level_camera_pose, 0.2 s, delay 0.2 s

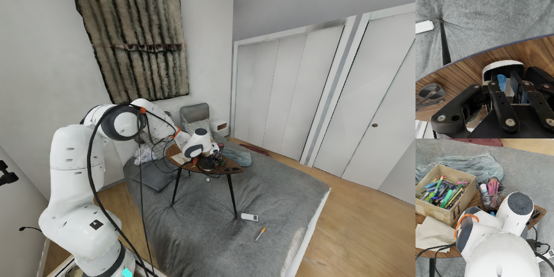R -1 588 796, 11 93 34, -90 -5 44, 25. Camera 614, 0 41 91, 100 1 0
R500647449511593534410495544025

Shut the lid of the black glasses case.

R495632448516591537408500540036
